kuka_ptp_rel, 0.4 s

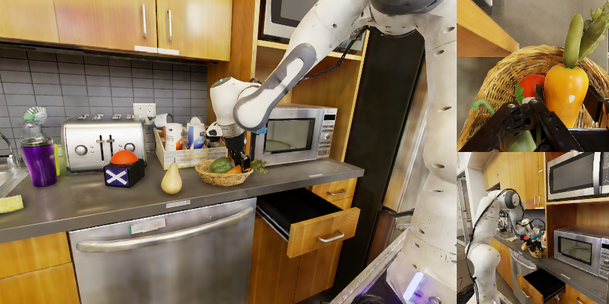R joints -1 16 17 -121 -37 128 -36, 557 76 203, 7 -37 -93, -97 20 -16, 48. Camera -36 607 500, 76 -59 -28, -60 -80 4

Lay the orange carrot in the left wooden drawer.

PTP_REL {A1 -0.20, A2 -0.01, A3 0.23, A4 0.12, A5 -0.02, A6 -0.15, A7 -0.04}
GRIP(47.5)
